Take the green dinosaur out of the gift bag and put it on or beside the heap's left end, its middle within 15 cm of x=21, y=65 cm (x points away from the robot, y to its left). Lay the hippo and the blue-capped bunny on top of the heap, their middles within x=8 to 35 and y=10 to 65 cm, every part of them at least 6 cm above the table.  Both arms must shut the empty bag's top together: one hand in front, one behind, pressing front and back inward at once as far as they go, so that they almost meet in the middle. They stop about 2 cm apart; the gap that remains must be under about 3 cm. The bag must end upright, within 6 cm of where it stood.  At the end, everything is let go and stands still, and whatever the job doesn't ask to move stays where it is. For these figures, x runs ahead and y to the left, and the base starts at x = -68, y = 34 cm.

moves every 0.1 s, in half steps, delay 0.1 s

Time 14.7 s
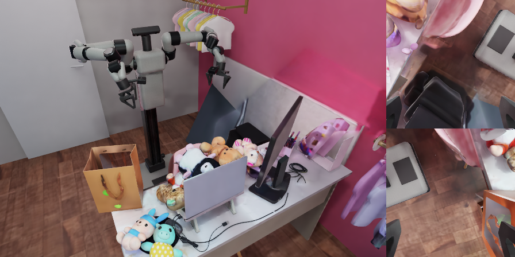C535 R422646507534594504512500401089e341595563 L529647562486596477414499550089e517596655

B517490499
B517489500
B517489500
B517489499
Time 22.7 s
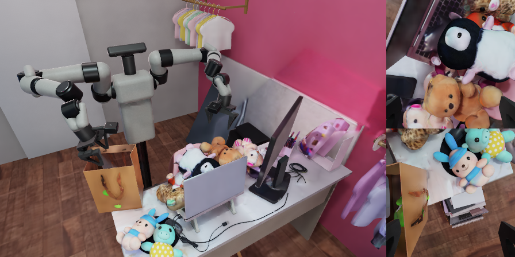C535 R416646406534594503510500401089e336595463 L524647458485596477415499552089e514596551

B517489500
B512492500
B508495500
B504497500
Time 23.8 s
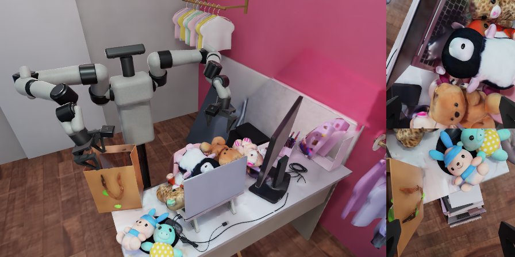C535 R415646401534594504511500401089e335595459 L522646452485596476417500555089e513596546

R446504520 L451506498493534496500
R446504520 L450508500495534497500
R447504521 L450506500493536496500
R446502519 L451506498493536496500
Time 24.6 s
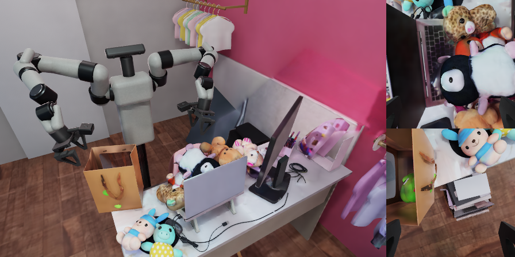C535 R392649410536593505511501401089e328583483 L499647450477594474459514590089e512595552

R447502521498500499500 L449506497493536496500
R447502521 L446508498493538496500
R447500521500498500500 L449508497492536498500
R446500520e497500544 L445508497492536498500e499498490
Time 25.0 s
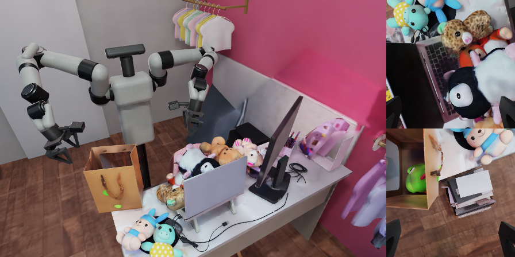C535 R383651415537593505512501401089e328580493 L490647449473593475483521596089e512596551

R444502519e497502544 L443508496493538496500e500498484
R446498516496500498500 L446502491489538494500
R447496517 L449498488489536496500
R441504520 L447506494490536497500
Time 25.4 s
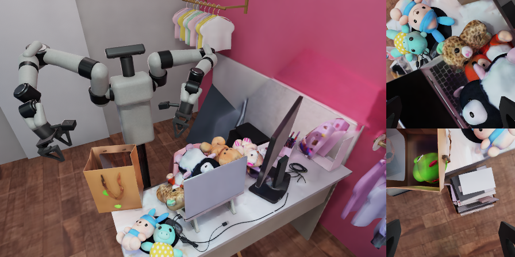C535 R373652419538592505513500401089e328580501 L479649449469593478508526596089e513597549

R444502519 L442510493492538498500
R446502520 L439510494490538497500
R445502522500498500500 L438512493490538497500e504506463
R446502520 L430516494493536496500e502506458
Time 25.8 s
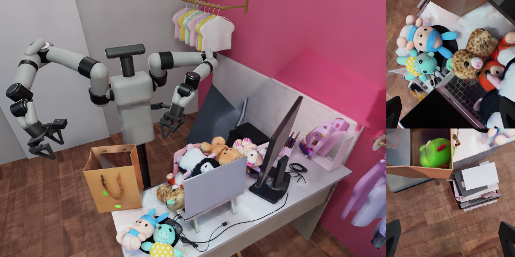C535 R362653423538592505513500401089e329579507 L468652448466592480533531589089e515600543

R446502519 L428514490491534495500
R466500513 L448504490492524498500
R465500515 L447514494494524499500
R459502516 L438520493494530499500
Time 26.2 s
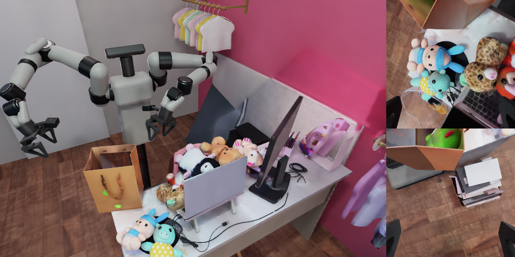C535 R354654426539592505513500401089e330579511 L457654446465592483551534579089e515602535

R463502514500500500500 L442518498496524500500e497506460
R465502515 L446518495496524500500e494504458
R461502517 L442518489490528497500
R463502514 L444512490492524498500
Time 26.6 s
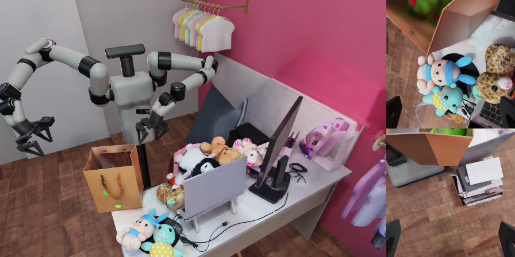C535 R347655429540592505513500401089e331579512 L446659445464592486565536567089e515605527

R465500515 L442518498496524500500
R461502517501498498500 L437524495494528499500
R462502516 L445524497496524500500
R466502513 L442522498496526500500
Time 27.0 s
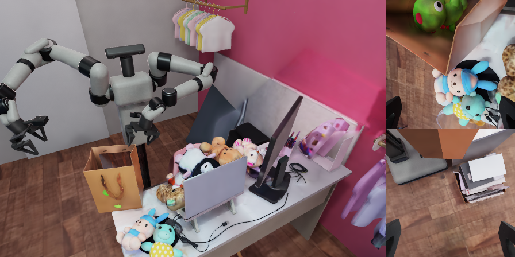C535 R339656432540592505513500401089e331580514 L435662444463592488576538553089e513610518

R464502517 L439526494493528496500
R465502515 L445524497496524498500e479516450
R466502513 L444520502496526498500
R466502516 L449520493495524497500
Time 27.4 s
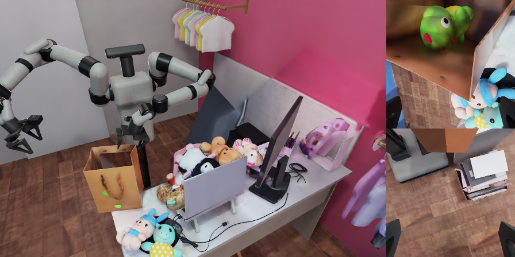C535 R333657435540591505513500401089e331580514 L424667443462592491584538538089e510614508

R466504516 L445518497494524499500
R482500508 L463510500497514501500
R485500508500498500500e503492490 L473510499497512501500
R485500508e502492488 L475512496498512499500
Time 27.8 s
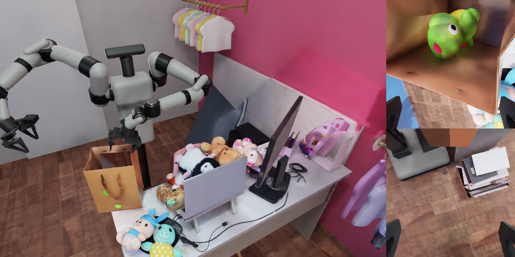C535 R328657437540591505513500401089e331580514 L417670442463593493589538526089e506617500

R482502508 L470512500498512499500
R485500503 L474508502497510501500
R489500503 L481508501497508501500
R491500504 L484508500500508500500
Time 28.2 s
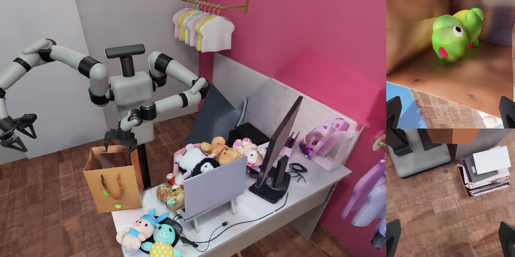C535 R325657438540592505514500401089e331580513 L413672442463593494591538520089e504619497

R492500502 L482506499500508500500
R492500502 L482506499498508499500
R494502503 L486508501498506499500
L490504501
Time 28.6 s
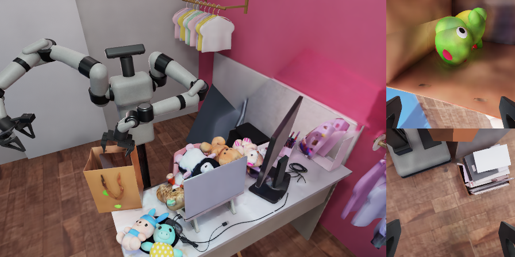C535 R322658439540592505513500401089e331580513 L410673441463593495592537515089e502620494

L495502502
hold
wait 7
L497528496
L493558492500498500500
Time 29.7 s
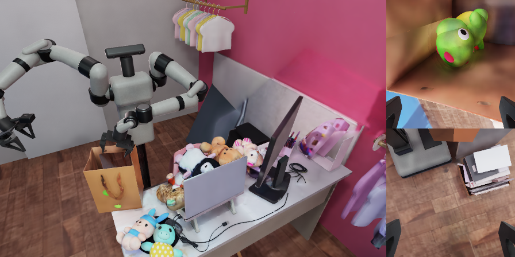C535 R322658439540591505513500401089e331580513 L409675441463593495592537514089e501621493

L489574492502496501500
L488542493
L481538494
L474550493
